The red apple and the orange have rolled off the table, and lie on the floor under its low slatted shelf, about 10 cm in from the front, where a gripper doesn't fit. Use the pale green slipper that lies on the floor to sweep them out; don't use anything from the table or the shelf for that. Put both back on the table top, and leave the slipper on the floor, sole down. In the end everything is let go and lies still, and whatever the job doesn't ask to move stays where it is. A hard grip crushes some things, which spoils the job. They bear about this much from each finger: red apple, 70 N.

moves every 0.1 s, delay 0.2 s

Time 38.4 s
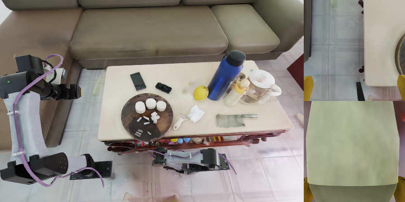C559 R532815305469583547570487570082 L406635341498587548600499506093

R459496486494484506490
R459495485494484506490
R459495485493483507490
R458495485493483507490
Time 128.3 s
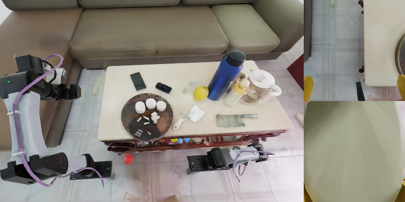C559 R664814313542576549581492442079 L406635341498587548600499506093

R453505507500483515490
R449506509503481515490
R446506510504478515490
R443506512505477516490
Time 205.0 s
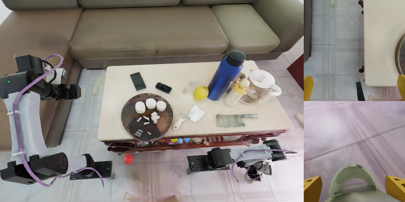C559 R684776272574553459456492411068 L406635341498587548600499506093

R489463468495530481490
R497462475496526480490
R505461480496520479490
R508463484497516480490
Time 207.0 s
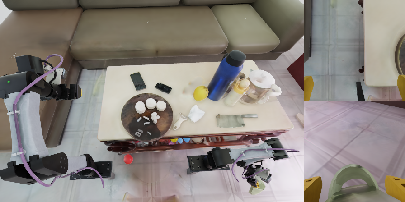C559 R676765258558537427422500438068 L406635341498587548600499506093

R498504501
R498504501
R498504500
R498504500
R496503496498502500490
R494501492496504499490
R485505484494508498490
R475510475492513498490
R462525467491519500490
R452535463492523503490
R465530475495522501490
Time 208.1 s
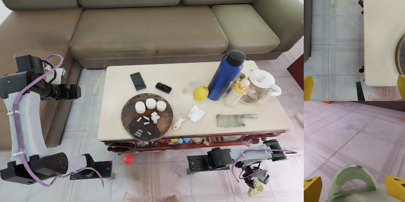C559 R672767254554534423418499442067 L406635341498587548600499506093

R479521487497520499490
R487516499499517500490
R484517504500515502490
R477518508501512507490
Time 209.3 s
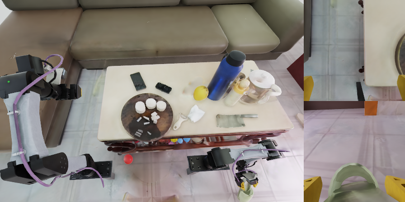C559 R661779251522528407403507479067 L406635341498587548600499506093

R466545542537515521490
R479557552547520516490
R491569562557525511490
R496587574567527506490
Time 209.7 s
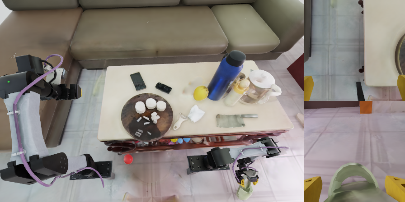C559 R662779255516530406401506485067 L406635341498587548600499506093

R503606588577531501490
R501620597587533500490
R499635606597535499490
R505644608607538494490
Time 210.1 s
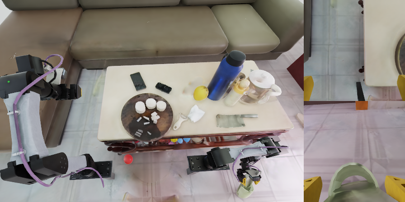C559 R664779256511534407401505490067 L406635341498587548600499506093

R511652610617540490490
R519657610625541485490
R526662610634543480490
R527666609640544478490
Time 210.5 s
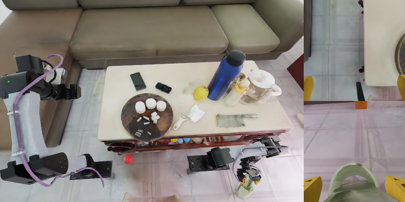C559 R664779257510534407401505491067 L406635341498587548600499506093

R528669608646545475490
R525672607649546474490
R522674605652547472490
R520675604652547472490
R518676603653548472490
R518676603653548472490
R518676603653548472490
R518676603653548472490
R518676603653548472490
R518676603653548472490
R518676603653548472490
R518676603653548472490
R518676603653548472490
R518676603653548472490
R518676603653548472490
R518676603653548472490
R518676603653548472490
R518676603653548472490
R500500500500500500490
hold
R498503501
R497504502
R496504502503501502490
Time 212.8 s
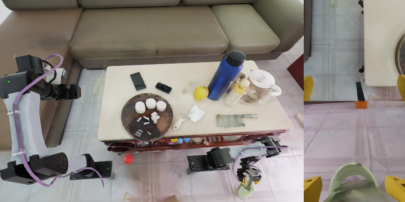C559 R664779257511535407401506491067 L406635341498587548600499506093

R496504502503501502490
R496504502503501502490
R496501501503501502508
R496498501503501502500
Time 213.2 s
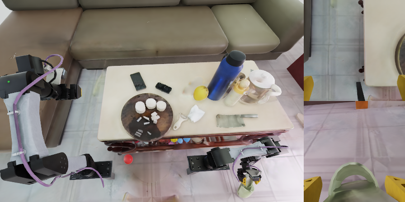C559 R665779257511535407401507491067 L406635341498587548600499506093

R491496493502502504500
R486493485501503506500
R481492474500505509500
R477492463498507513500
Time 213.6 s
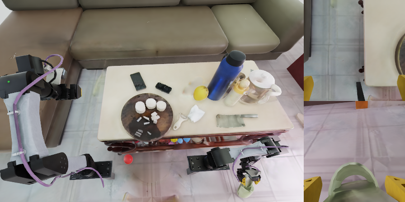C559 R664779257511535407401509491068 L406635341498587548600499506093

R478492465497507514500
R480506477497502513500
R482519489498498512500
R479531502498494512500
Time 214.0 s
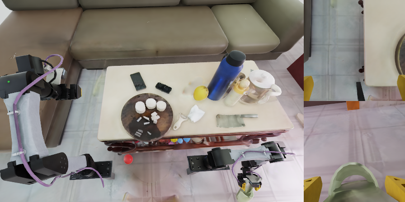C559 R660778248503536407400508499068 L406635341498587548600499506093

R471542511498493512500
R470543513501494512500
R468551519506494512500
R468559523511494511500
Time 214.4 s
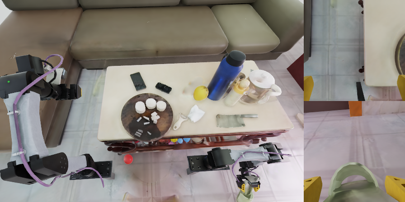C559 R660780248508527404400506493068 L406635341498587548600499506093

R468562523514496510500
R466571524520498511500
R468567517524501511500
R467574518528503511500
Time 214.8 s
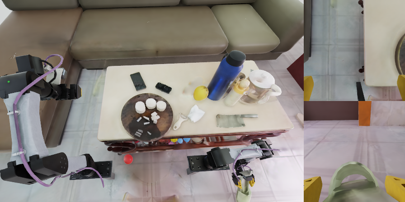C559 R659783253519514403402502481068 L406635341498587548600499506093

R468569513528505510508
R469565510528506509500
R467568510531507509500
R468573514535509509500
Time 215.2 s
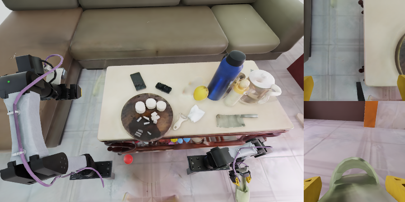C559 R658787257525511404403498475069 L406635341498587548600499506093

R468572513535509509500
R467567510533509509508
R466570512536510510500
R467568512535510510500
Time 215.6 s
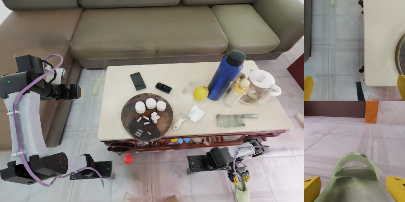C559 R658791259525514404403500474070 L406635341498587548600499506093

R467570514535510511500
R467563514531509511500
R466558512529508511500
R466545510522507512500
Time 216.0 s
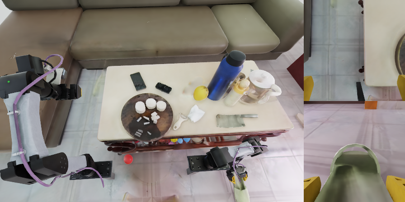C559 R658799261523529407403504477070 L406635341498587548600499506093

R472528505513505510500
R478518503508503508500
R483512502505502508500
R484510501503502507500
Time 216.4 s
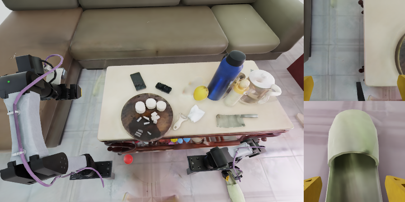C559 R652812265515552416401503484068 L406635341498587548600499506093

R486509501502502507500
R500500500500500500500
R500500500500500500500
R497499498
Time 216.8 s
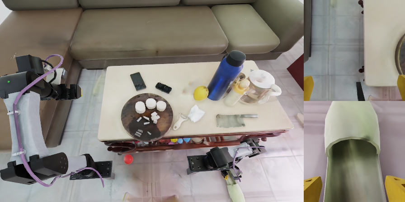C559 R652815268513560421401504487068 L406635341498587548600499506093

R496497498
R495496497497500503500
R494496496496500503500
R494496496496500504500
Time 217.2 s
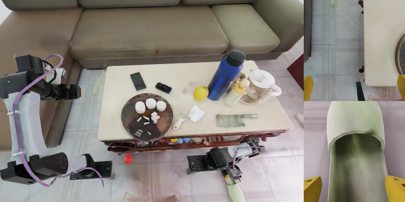C559 R653816269514562422401507487068 L406635341498587548600499506093

R503491498497498503525
R512486501497497503525
R512485501498492508513
R513485501498488512500
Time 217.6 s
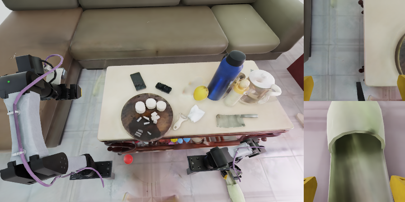C559 R653816269514562423401506487085 L406635341498587548600499506093

R515485503499482517500
R515487505500478521500
R516488507501471527500
R520488509503466531500
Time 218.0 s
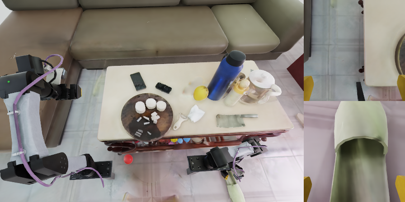C559 R654814269515563423403495476092 L406635341498587548600499506093

R523488511504461534500
R525489511505458535500
R524490510505455535500
R525490510506452535500
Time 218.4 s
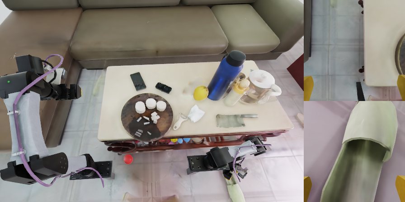C559 R654812271517568429418470452092 L406635341498587548600499506093

R521492509506450534500
R518493508507449533500
R513495507508447532500
R510496506508446531500
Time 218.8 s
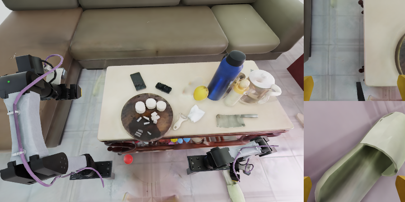C559 R658810273518580442467449420092 L406635341498587548600499506093

R508496505509445529500
R508495504511444527500
R510492504512443524500
R513490504513443521500
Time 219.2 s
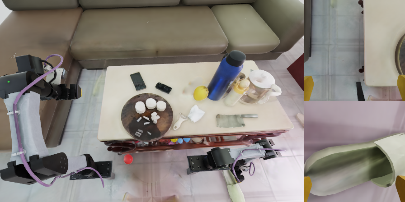C559 R655810273512589456527455415092 L406635341498587548600499506093

R512489504514441519500
R510488504515441518500
R506488503515442516500
R501488502515443515500
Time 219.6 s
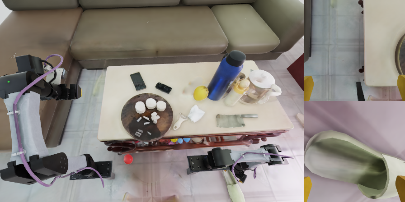C559 R654809272508595470570474433092 L406635341498587548600499506093

R495488503514448514500
R490489504513452514500
R490490505512460512500
R492490505511466510500
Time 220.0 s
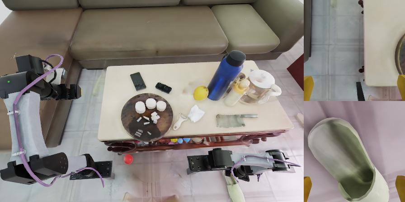C559 R655807271504599486598493480092 L406635341498587548600499506093

R494491504509475508500
R495491504507482506500
R496492504506488505500
R498492504505493504500
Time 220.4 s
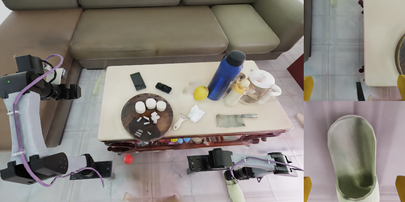C559 R653806271498600493600502509092 L406635341498587548600499506093

R499492503505496503500
R500492502504497502500
R501492502504498502500
R501493502503499501500
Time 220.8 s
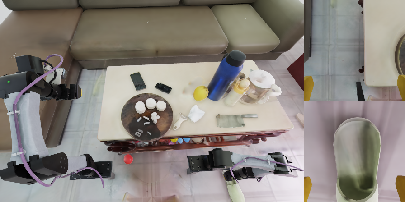C559 R652806271497600494599504516092 L406635341498587548600499506093

R500496502
R497499502
R497500501
R497501500
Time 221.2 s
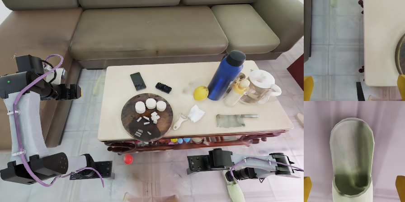C559 R654804272497600497598503517092 L406635341498587548600499506093

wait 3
R499503501
R499506503
R498515506501501499500
R495524510502502498500
R492537510
R490548509
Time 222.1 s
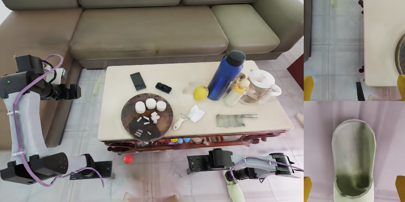C559 R653804272496600498598504517092 L406635341498587548600499506093

R492548507
R496543506
R500532506
R499524505
